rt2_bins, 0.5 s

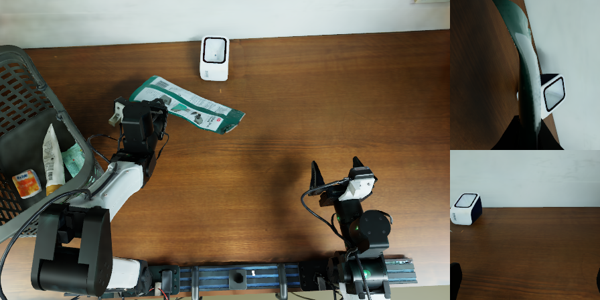R 244 -236 182, 99 9 -11, 9 -100 -2, 97. L 445 196 148, 88 -7 -47, 43 -27 86, 11. Camera 21 16 906, 35 1 -94, -3 -100 -2

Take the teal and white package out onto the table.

0 128 128 128 128 128 128 0 123 128 86 121 114 127 255
